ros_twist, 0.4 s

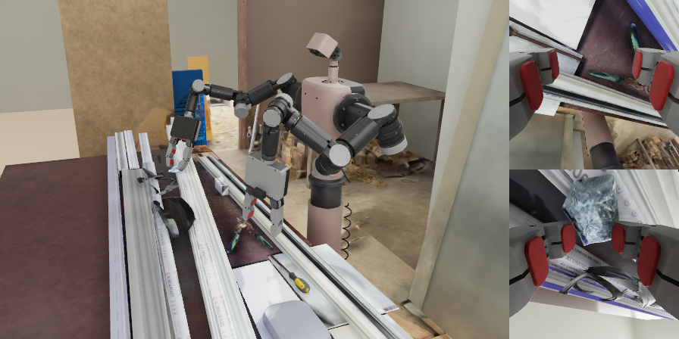R 573 -539 71, 36 30 -88, -64 77 0, 48. L 440 350 146, -2 -25 -97, 48 -85 21, 106. Camera 946 1678 866, -32 -88 -34, -94 34 0

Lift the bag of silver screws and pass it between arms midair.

right_twist: {linear: {x: -0.006, y: -0.047, z: -0.001}, angular: {x: 0.01, y: 0.00, z: -0.65}}
right_gripper: {position: 0.048}
left_twist: {linear: {x: 0.000, y: 0.000, z: 0.000}, angular: {x: 0.00, y: 0.00, z: 0.00}}
left_gripper: {position: 0.106}
